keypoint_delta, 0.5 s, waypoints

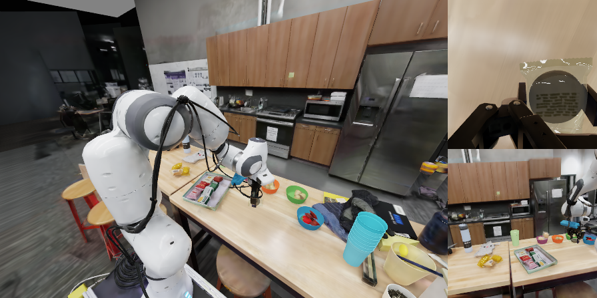R 127 592 582, 0 100 0, 32 0 95, 55. Camera 701, -2 44 90, 100 5 0

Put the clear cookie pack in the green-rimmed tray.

R393498631532499536467499462
